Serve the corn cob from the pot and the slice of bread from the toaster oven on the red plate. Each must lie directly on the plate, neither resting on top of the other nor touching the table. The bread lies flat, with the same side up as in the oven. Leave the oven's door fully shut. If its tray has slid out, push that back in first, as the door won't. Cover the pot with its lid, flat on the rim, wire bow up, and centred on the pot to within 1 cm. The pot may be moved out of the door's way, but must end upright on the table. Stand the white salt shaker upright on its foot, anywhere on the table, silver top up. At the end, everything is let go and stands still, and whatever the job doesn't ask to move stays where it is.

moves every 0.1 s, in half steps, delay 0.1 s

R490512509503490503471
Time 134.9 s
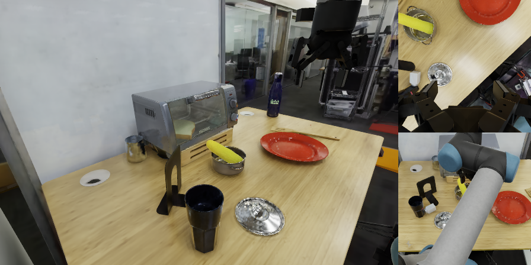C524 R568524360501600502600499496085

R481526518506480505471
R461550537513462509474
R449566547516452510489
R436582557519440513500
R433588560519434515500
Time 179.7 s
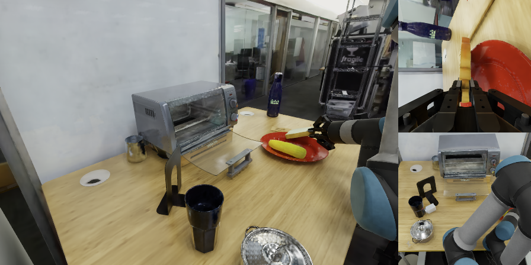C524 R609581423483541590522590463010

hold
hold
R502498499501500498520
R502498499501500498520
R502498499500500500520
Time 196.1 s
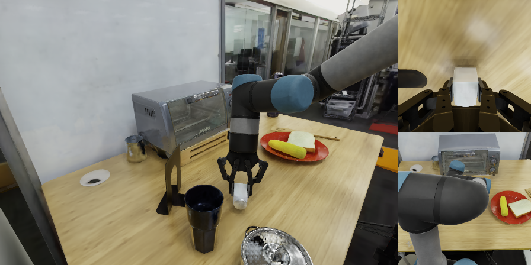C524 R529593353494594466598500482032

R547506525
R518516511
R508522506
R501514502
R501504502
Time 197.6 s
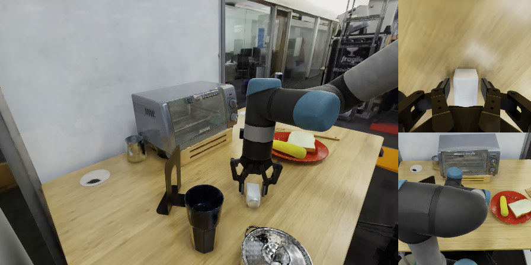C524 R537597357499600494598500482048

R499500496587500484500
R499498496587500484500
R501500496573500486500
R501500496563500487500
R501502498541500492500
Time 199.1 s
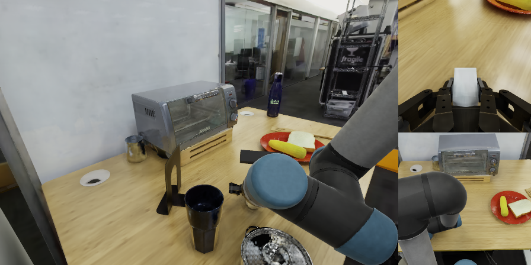C524 R537596356513571570598500482033

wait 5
R500494500489500503490
R500488500478500504490
R499482498462500507490
R499478496452500508490
R499478496443500513490
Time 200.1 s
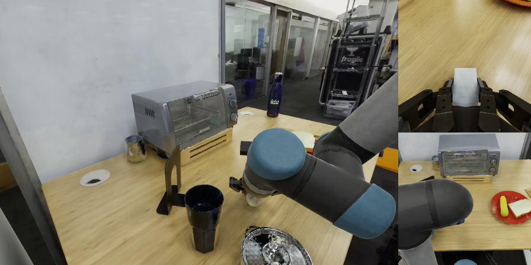C524 R537594356511584553598499482032

R497482497440500514490
R497488497431500515490
R497488497423500515490
R498490494417500517490
R498490494417502517490
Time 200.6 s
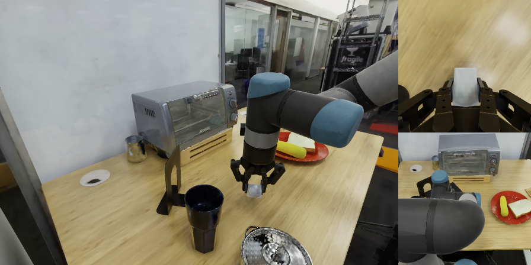C524 R536592354502600505598499482032

R499496496417502517490
R497500497419500516490
R497504497429500515490
R498504499439500512490
R500504500459500508490
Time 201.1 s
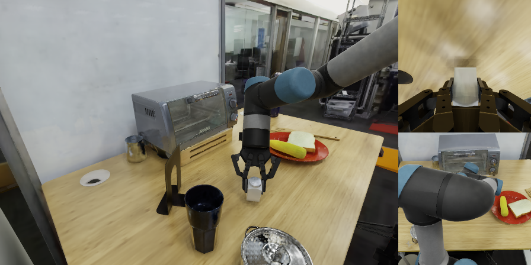C524 R536592353490583445598500481032

R500504500471500507490
R500510500485500505490
R498518501490500503490
R498514501
R500506500
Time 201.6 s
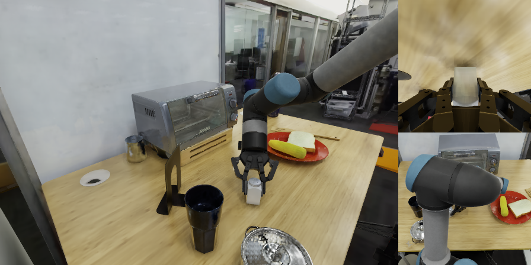C524 R536594353487571431598500482032

hold
hold
R500500500500500500526
R500500500500500500526
R501498502500500500526
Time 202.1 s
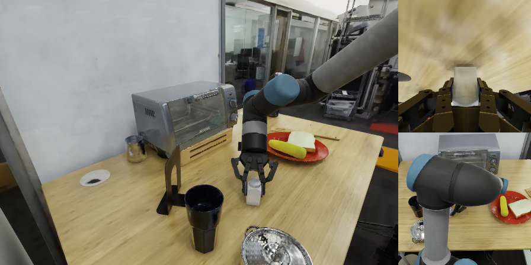C524 R536594353487571430598500482037

R501498502500500500516
R501486510
R504474520
R507450536
R509436543504500499500
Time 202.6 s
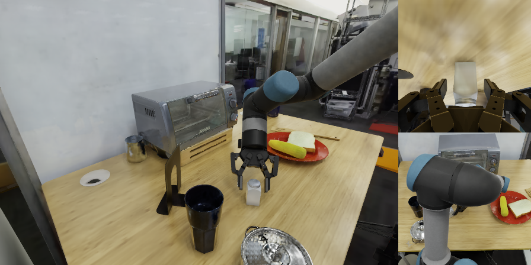C524 R536591355487570430598500482058

R508420546516500497500
R506414542526500496500
R507412536532500495500
R505416530532500495500
R504438520525500494500
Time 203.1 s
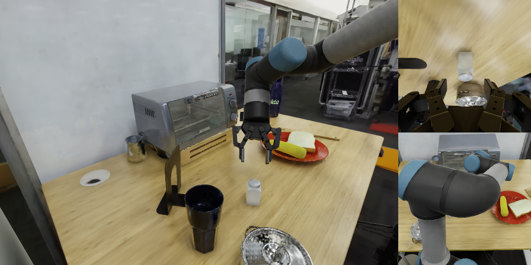C524 R538574364489581442598500482058

R502456514520500496500
R500480506510500499500
R499490504
hold
hold
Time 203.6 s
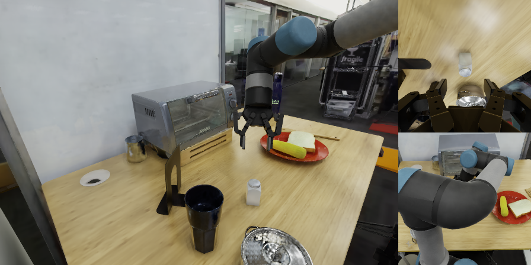C524 R538567366491587451598500482058

hold
hold
hold
hold
hold
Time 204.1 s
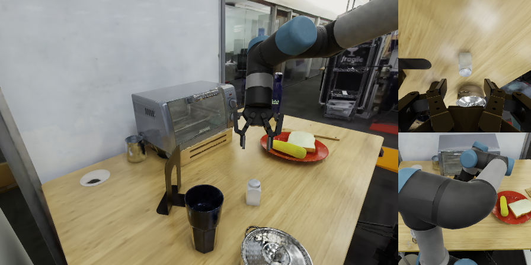C524 R538567366491587451598500482058

hold
hold
hold
hold
hold
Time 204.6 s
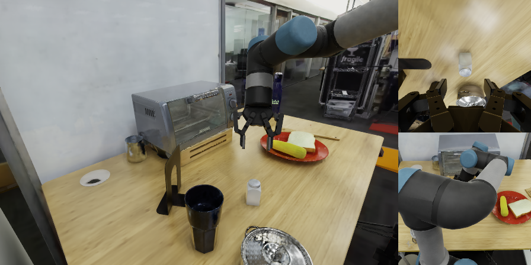C524 R538566367491587451598500482058

done
